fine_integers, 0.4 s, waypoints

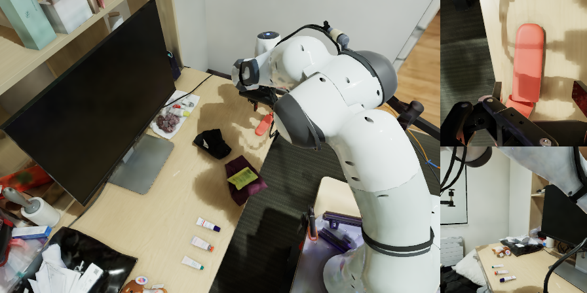R 419 -495 74, -11 2 -99, 98 -15 -11, 79. Camera 279 276 921, 23 -52 -82, -91 -40 0
41850,-49461,7449,-23163,-19870,1080,7860

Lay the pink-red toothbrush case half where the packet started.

40885,-48473,1707,-23550,-19326,1190,7789
